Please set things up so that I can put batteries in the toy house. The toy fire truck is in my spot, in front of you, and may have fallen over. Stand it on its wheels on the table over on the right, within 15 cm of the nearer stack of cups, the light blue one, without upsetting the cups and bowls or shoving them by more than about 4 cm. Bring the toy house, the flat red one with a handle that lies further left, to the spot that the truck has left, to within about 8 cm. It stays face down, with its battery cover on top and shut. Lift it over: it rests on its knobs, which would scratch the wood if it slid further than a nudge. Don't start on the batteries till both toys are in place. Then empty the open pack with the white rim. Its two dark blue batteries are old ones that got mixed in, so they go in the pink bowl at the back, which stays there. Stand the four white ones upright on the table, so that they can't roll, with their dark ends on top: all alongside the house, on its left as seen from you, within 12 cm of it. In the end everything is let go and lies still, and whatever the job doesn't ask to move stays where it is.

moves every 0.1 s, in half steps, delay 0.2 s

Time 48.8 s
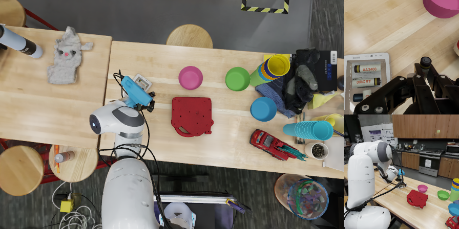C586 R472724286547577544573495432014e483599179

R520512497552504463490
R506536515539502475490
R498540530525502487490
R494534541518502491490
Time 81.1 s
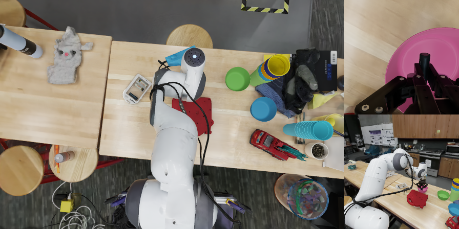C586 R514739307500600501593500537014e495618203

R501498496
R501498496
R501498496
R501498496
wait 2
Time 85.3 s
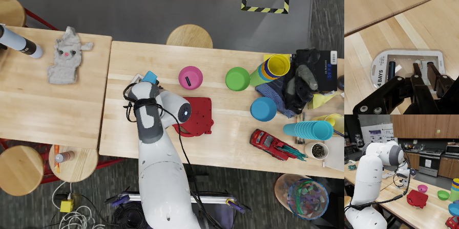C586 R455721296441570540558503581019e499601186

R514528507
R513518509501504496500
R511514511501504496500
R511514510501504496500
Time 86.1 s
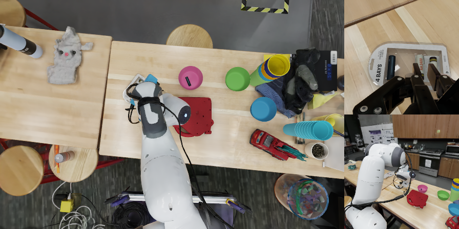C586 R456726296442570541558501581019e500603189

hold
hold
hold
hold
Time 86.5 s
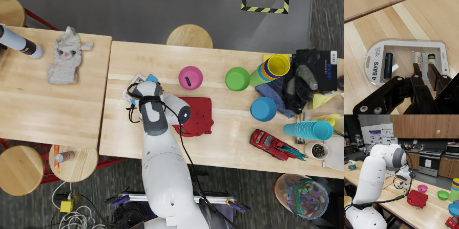C586 R456728296442570541559500581019e500604190

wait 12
R493504504
R486512508500502500500
R473526515500504500500
R465540524499506498500
R467546523
R475548523
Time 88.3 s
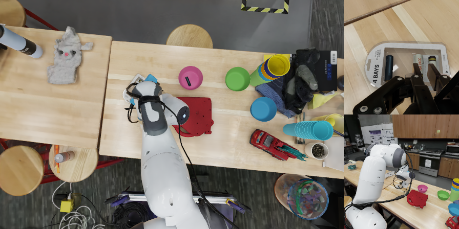C586 R454728297443570543560500580019e500604191

R487538520
R495528520
R499518519
R498514517
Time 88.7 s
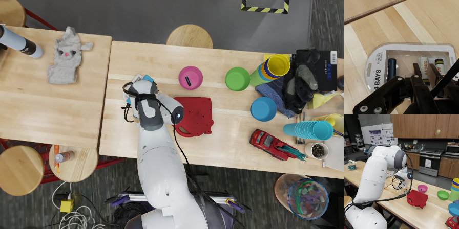C586 R451733297444571543560500580019e498607193

R498512515
R497512513
R499516511
R498518509
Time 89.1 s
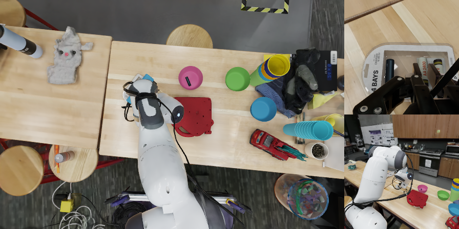C586 R452733298444571543561500579019e499608194

R497520505
R497520503
R499518502
R499518502
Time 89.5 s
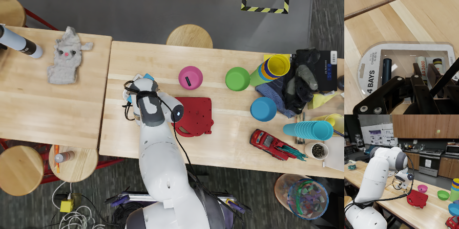C586 R452735299444571543561500579019e499609196

R498516501
R498514501
R498510501
R500506500
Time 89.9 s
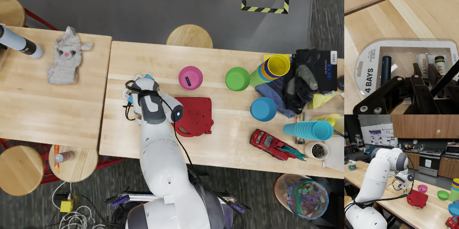C586 R451738299444571543561500579019e499611197

hold
hold
hold
hold
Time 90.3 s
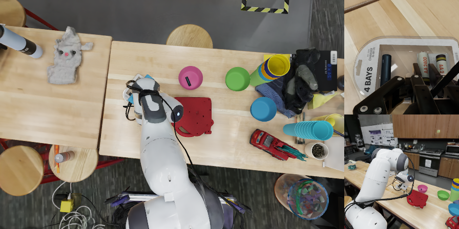C586 R451739299444571543561500579019e499612198

R500500500500500500482
R500500500500500500482
R500500500500500500486
R500500500500500500486
R500500500500500500487
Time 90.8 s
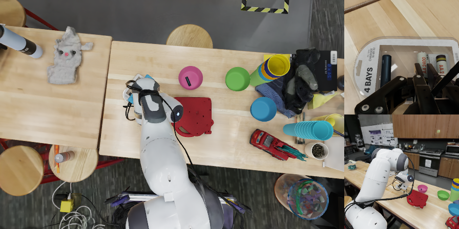C586 R451739299444571543561500579014e499611198

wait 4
R502486499
R502474499
R502444499
R499414496
R507390480494498487490
R514380459491496473490
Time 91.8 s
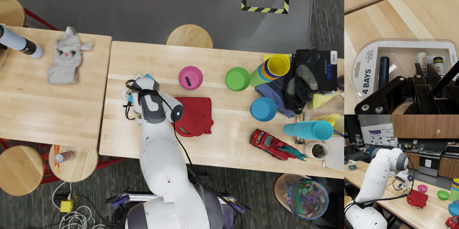C586 R452735301444570544561499579014e498609196

R522400434485496459490
R526424419482498449490
R531454407481498443490
R537474405478498442490
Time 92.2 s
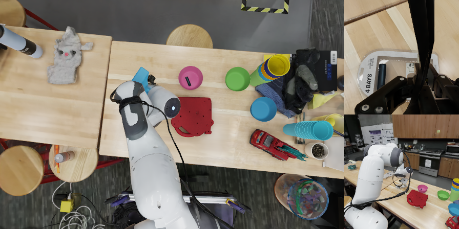C586 R453722300453578540558493581014e495603188

R543488406478498442490
R546492407476498442490
R546494407472498443490
R546492409472498443490
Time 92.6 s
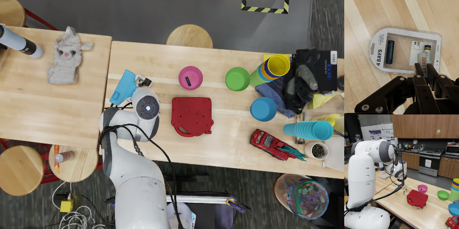C586 R457718292477592532551483584014e489596178

R548490415470498444490
R549488419470496444490
R549486427470496444490
R548486433470496444490
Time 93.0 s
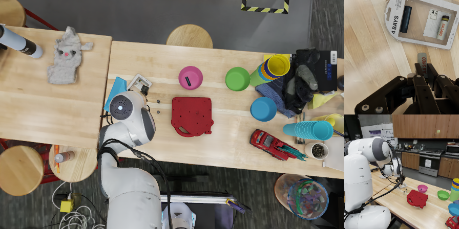C586 R461718280504598519543481588014e486594172

R549484437470496442490
R548486440470496442490
R547490444468494442490
R548494448468494442490
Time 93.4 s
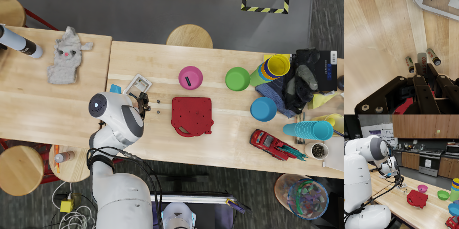C586 R466717270529596505534485593014e484594171

R547506452466496441490
R547516452466496441490
R538546465470496450490
R531572477477498461490
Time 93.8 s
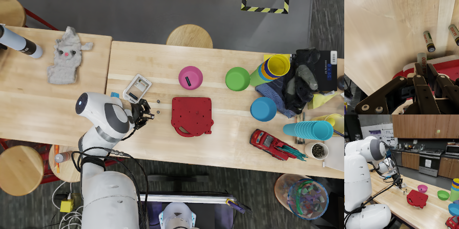C586 R472716260552585491528494596014e478596173

R525576491486498473490
R523570500493500481490
R518548504496500486490
R510532508500500492490
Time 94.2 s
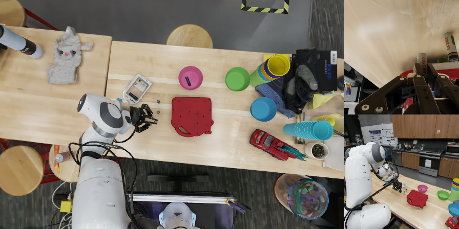C586 R475727255565574482526501597014e470603180

R507522511502500493490
R506518509e488514507
R506516509e489510505
R508514506
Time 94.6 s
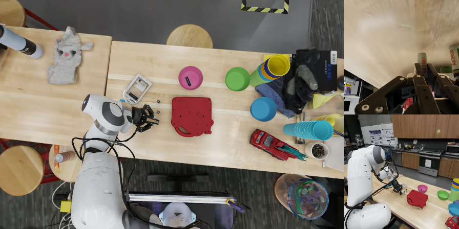C586 R475733255567572481526502597014e467608183

R507510504
R507506502
R507504502
R507502502
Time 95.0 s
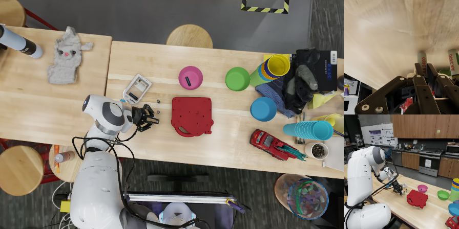C586 R476734256568571481525501597014e466609184

R505502503
R504502501
hold
hold
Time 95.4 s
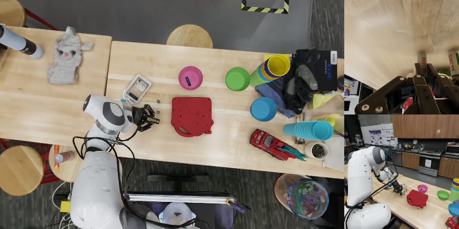C586 R476734256568571481526500596014e466609184

hold
hold
hold
R501498502500498500521
R501498502500498500521
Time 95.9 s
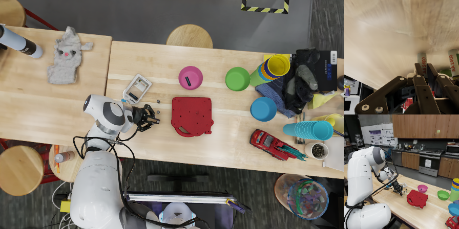C586 R476735256568571481526500596014e466609184

R501500502500500500520
R500500500500500500511
hold
hold
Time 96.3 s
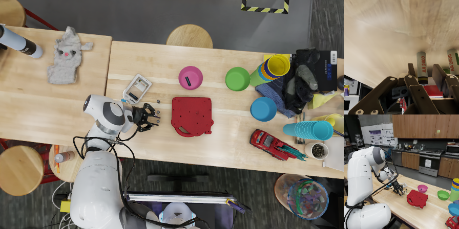C586 R476735256569571482526500597034e466609184

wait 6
R492490502
R483482505
R457454511
R433430514
R420422550503510510466
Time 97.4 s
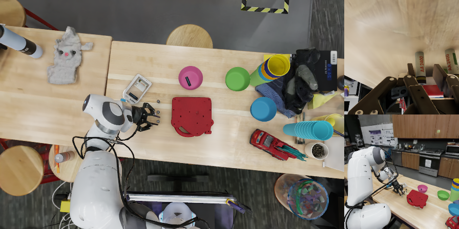C586 R475734257568571483526499597034e466609184

R415422583507520519466
R429446622510532528470
R449470650511540534480
R463496665509542535490
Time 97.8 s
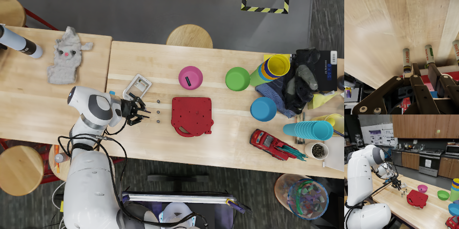C586 R464724266564575484530495595015e465610185

R469510670507542535500
R465518654504538532500
R458520638501534529500
R458532600498522523500
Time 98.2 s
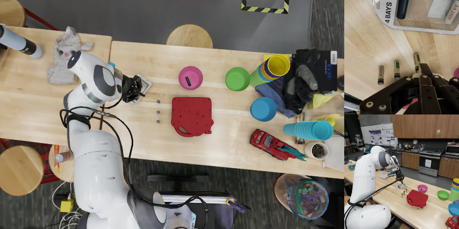C586 R460720289545587480551493586000e467620195

R459544571496514518500
R465546538497508511500
R469540517496504507500
R472524503495502505500
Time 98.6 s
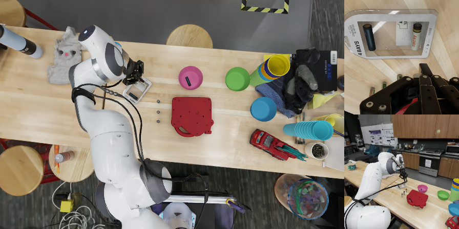C586 R458725305533592478562497578000e469637207

R476508494495502503500
R477498492495502505500
R481494491495502505500
R482496488495502505500
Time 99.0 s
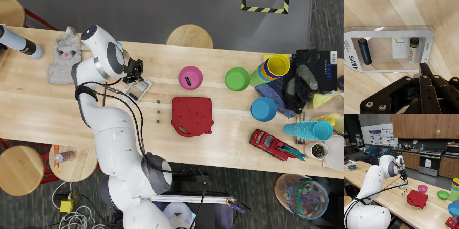C586 R457728307533592478562497579000e469643209

R484496488495502503500
R487498489495502503500
R490500494
R496502499
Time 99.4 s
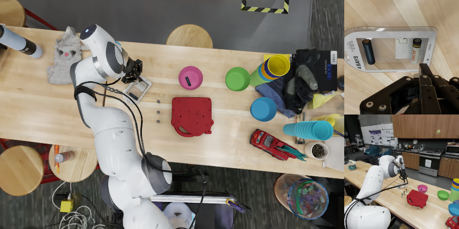C586 R456728306531592477562499578000e469643210

hold
hold
hold
hold
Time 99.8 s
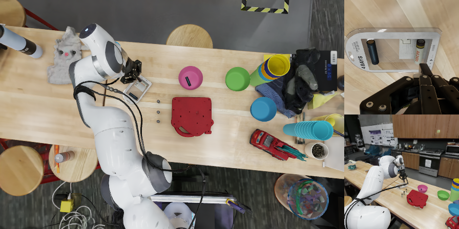C586 R455728306530592475563500578000e469644210

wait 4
R503508497501498498500
R507514496503498497500
R512528497507496494500
R514540496511496493500
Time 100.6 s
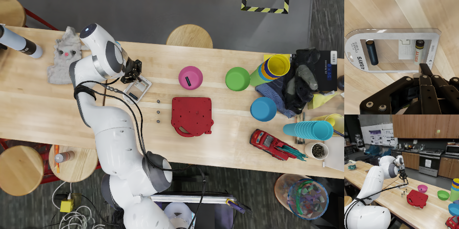C586 R455728306530592475563500578000e469645210

R514538496509496494500
R512528493508496492500
R513510494506496492500
R512498497507498494500
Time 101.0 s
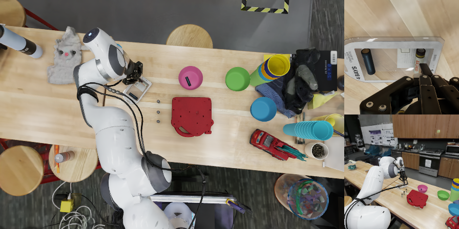C586 R455734306531592477562499578000e469645210

R512492499507498494500
R512490499507498494500
R512490499505498495500
R512492499505498495500
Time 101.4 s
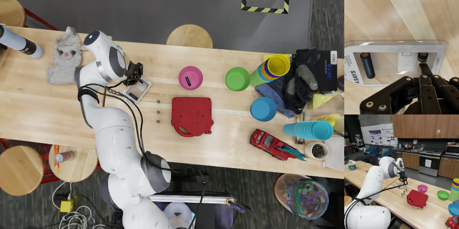C586 R455736305531592477562498579000e469644210

R511498495503498495500
R511508489
R512520484
R512530484
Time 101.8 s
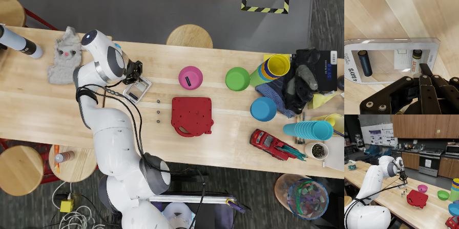C586 R455733307532593481561495579000e468642209

R513534486
R513534488
R511532489e487510497
R510532491e487512497
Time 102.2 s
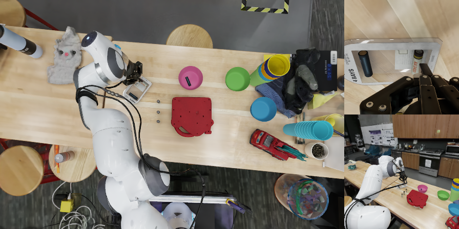C586 R455734307533593481561495579000e468641208

R506530490
R502530491
R501532489494500502514
R500534485494500502506
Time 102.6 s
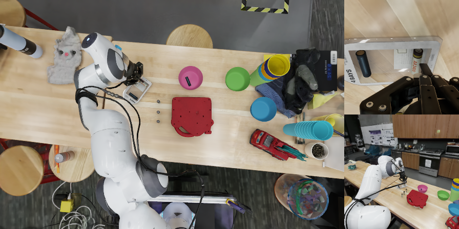C586 R456734306534592482561493579000e467641208

R498536484493500504509
R495536483491500505500
R495534481489500507511
R495534481488500507507
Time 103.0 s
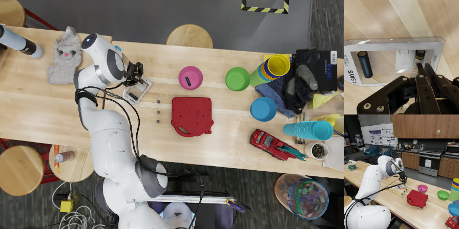C586 R456735306534592481561493579011e466641207

R497534482488498507505
R500536484489498505500
R502534485489498505500
R503532487489498505500
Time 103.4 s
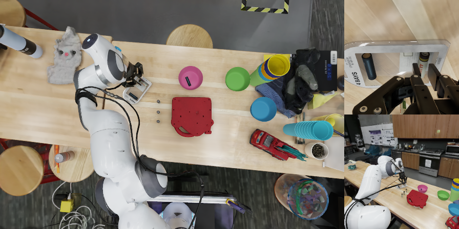C586 R455736305532592480562495579020e466641207

R503530487491498505500
R503530487491498505500
R503528487491500505500
R503526489490500503500
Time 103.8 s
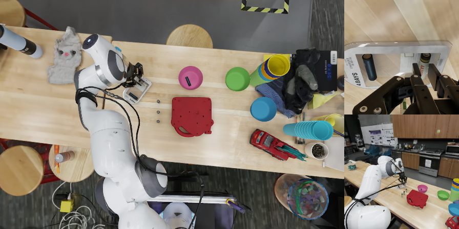C586 R455736305532592480561496579020e466641208

R502522491492500502500
R500522492494500502500
R499514498
R497502503
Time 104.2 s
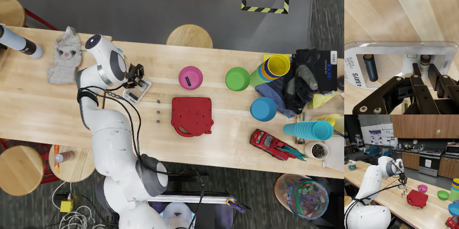C586 R455740303531592477561499579020e467642208

R497500503
R497500503
R497500503500500500480
R497500503500500500480
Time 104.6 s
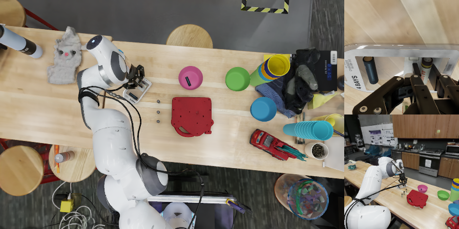C586 R455740303531592476561500579020e467643208

R499500502500500500484
R501500502500500500486
R500500500500500500486
R500500500500500500486
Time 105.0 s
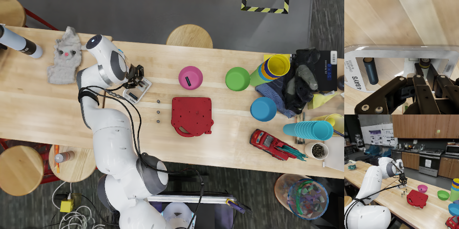C586 R455740303531592476561500579014e467644209

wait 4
R500486500
R500474500
R502442499
R501414498
R509386481490474501490
R519368462479448499490
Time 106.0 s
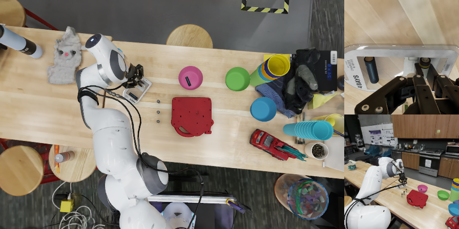C586 R454738304531592476561500579014e467643208

R529388438465416499490
R532416417452396500490
R535450399442384499490
R539472390435380499490
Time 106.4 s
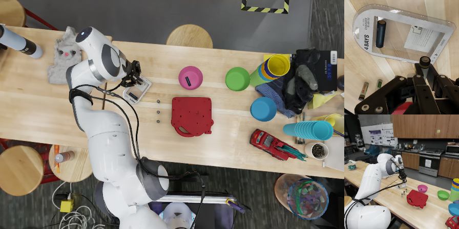C586 R456724302535590476538510592014e467637206

R542480387430380500490
R546478386426380501490
R549474388420384503490
R549470388416386502490
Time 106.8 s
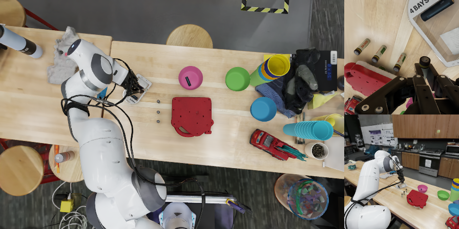C586 R459722290550583474481540590014e466629201

R549470390412390503490
R550470391410392503490
R550470393405396503490
R550470393402400504490
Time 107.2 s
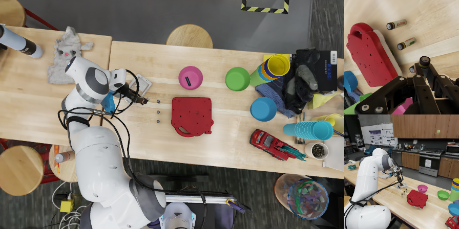C586 R464721276564572472437570533014e467621197

R551472395397404503490
R552472399395408503490
R555472403391414504490
R555472404389418503490
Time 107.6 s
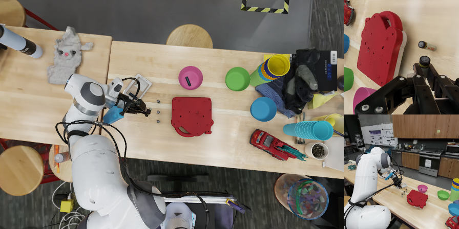C586 R467720264574561472433569472014e467617194

R554482407389422503490
R552494409389426503490
R545526428411444501490
R539554446435458499490
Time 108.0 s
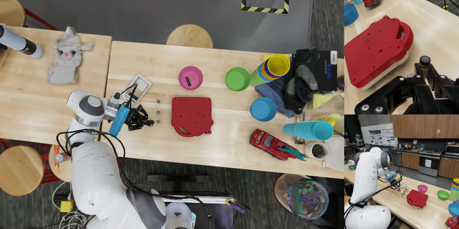C586 R472720251583548473454533417014e468615192

R533560468464474497490
R525564487483484498490
R518554499494490500490
R516540504500492500490
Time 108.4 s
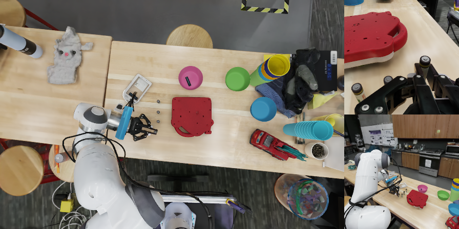C586 R475727243588539474471502404014e467617193

R512526507502494499490
R509520510504494501490
R507514511504494501490
R507512512506496500490
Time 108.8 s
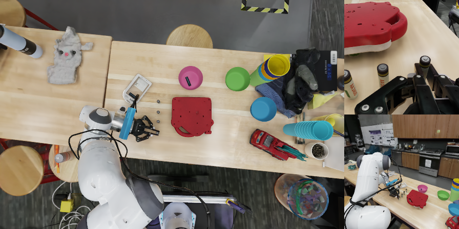C586 R476734241589538474472498404014e466620196

R507508511506496500490
R507508511506496500490
R507508511506496500490
R507508511506496500490
R507508511506496500490
R506508509504496501490
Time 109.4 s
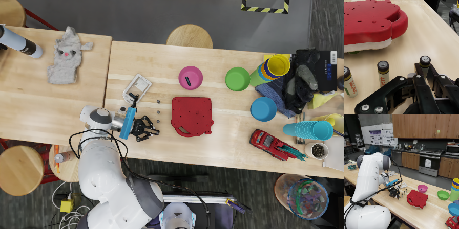C586 R476735242589538474473498404014e466621196

R505508505
R504508501
R504508499
R504508499
